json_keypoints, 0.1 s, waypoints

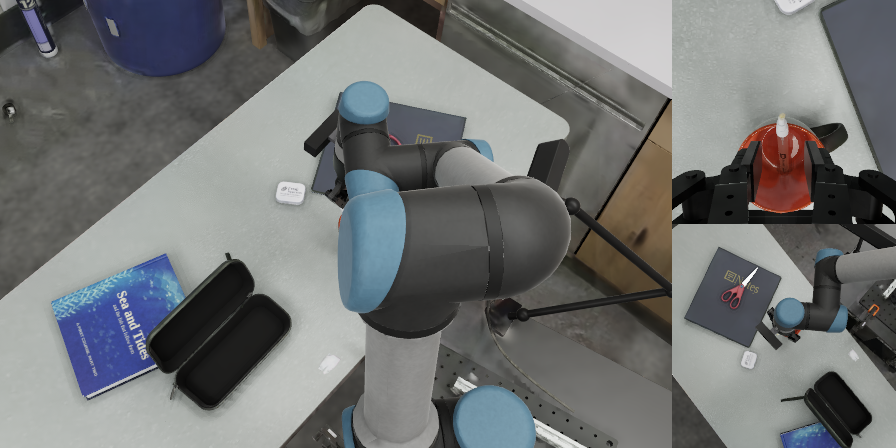R 414 -302 161, 9 -1 -100, -10 -99 0, 28. Camera 51 342 1304, 26 -43 -86, -85 -52 0
{"arm": {"points": [403.6, -300.8, 280.4, 416.7, -278.4, 160.8, 411.8, -326.3, 161.0]}}

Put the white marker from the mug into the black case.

{"arm": {"points": [404.4, -300.0, 264.6, 417.6, -277.3, 145.0, 412.2, -325.2, 145.1]}}
